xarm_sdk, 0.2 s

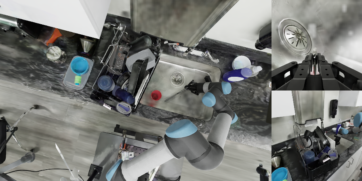R 700 -223 -92, -2 53 -84, -58 -69 -42, 10. Camera 455 127 1048, 11 2 -99, 25 -97 0
arm.set_servo_cartesian([699.7, -223.3, -91.9, -153.4, 19.1, -30.8])
arm.set_gripper_position(97)

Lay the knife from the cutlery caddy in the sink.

arm.set_servo_cartesian([698.2, -223.4, -111.0, -153.2, 19.3, -30.7])
arm.set_gripper_position(42)
